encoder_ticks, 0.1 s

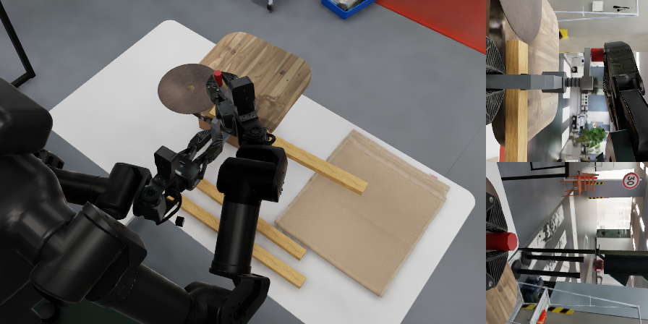R joints -23 -30 17 -112 -31 34 35, 544 -17 334, 49 86 -16, 87 -49 2, 19. L joints -17 7 -65 -97 16 7 71, 477 -64 210, 99 10 -7, 10 -99 0, 14. Camera -68 -611 1270, 41 35 -84, 64 -77 -1
1781,1712,2243,771,1698,2437,2452,19,1859,2124,1313,949,2232,2123,2859,14

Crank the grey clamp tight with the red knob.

1748,1714,2243,825,1703,2422,2479,0,1858,2124,1313,948,2232,2124,2860,0
